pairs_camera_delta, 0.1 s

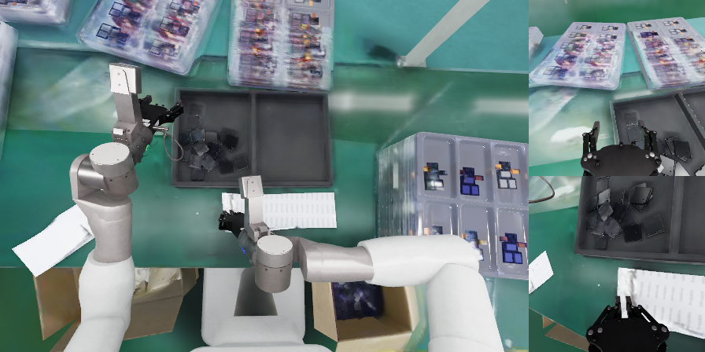R -101 105 666, -47 -22 85, 88 -4 48, 9. L -259 -190 619, 7 -69 72, 99 15 5, 70. Camera 751, 5 -16 -99

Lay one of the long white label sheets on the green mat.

R: position x=-37 y=+20 z=+16 rotation rx=-0.8 ry=+1.7 rz=+1.2 grip=-9
